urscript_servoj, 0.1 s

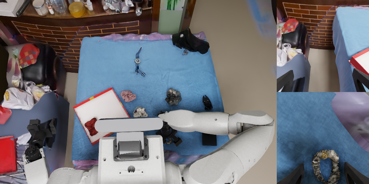R joints -56 -54 104 116 43 54 72, 280 -192 17, -26 -18 -95, -59 81 1, 59. L joints -38 12 34 -121 20 23 22, 382 482 160, 93 0 -37, 0 -100 0, 89. Camera -35 -30 1343, 43 0 -90, -5 -100 -2
servoj([-0.9777, -0.9343, 1.8079, 2.0329, 0.7592, 0.9494, 1.2520]) # right
rq_move(87) # right
servoj([-0.6570, 0.2111, 0.5942, -2.1152, 0.3552, 0.4090, 0.3915]) # left
rq_move(3) # left

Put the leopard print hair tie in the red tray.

servoj([-0.9761, -0.9310, 1.8099, 2.0328, 0.7597, 0.9447, 1.2564]) # right
rq_move(116) # right
